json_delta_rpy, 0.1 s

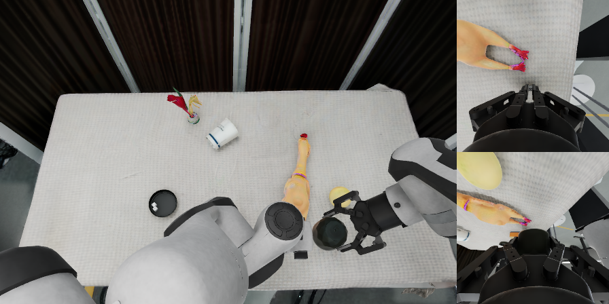R 350 -235 127, -29 65 -71, -91 -41 0, 69. L 315 -77 24, -1 0 -100, -100 -7 1, 10. Camera 203 9 885, 40 4 -91, 9 -100 0

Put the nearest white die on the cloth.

{"right": {"grip": 0.34}, "left": {"grip": 0.03}}
